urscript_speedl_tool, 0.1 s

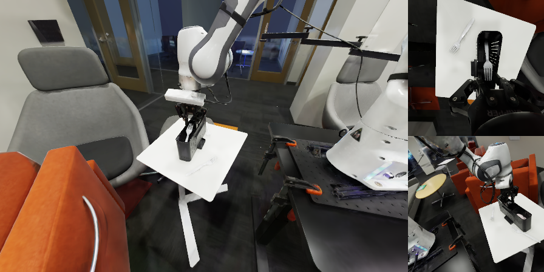R -46 346 530, -1 100 -1, -96 -1 27, 41. Camera 468, 2 61 79, 100 -3 0

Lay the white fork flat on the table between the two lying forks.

speedl(in_tool([0.000, 0.000, 0.016, 0.09, -0.04, 0.00]), a=5)
rq_move(255)
